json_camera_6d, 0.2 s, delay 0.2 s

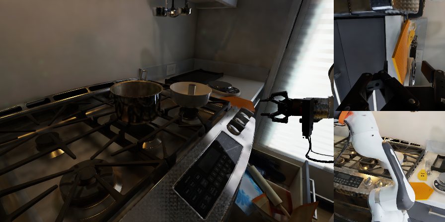R 447 -16 755, -77 0 64, -20 -95 -24, 64. Camera 324, 4 -89 -45
{"arm": {"position": [0.447, -0.016, 0.755], "rotation": [-0.613, 0.308, -0.728, -0.197, -0.951, -0.237], "gripper": 0.064}}

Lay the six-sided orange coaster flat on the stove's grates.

{"arm": {"position": [0.407, -0.008, 0.792], "rotation": [-0.605, 0.326, -0.726, -0.125, -0.940, -0.318], "gripper": 0.049}}
